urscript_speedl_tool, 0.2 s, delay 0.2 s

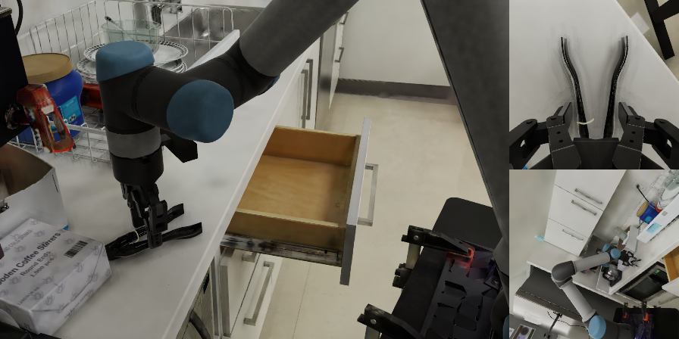R -175 527 650, -1 100 0, 56 0 -83, 55. Camera 556, 0 54 84, 100 0 0

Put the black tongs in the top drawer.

speedl(in_tool([0.000, 0.005, 0.000, 0.00, 0.00, 0.00]), a=5)
rq_move(211)
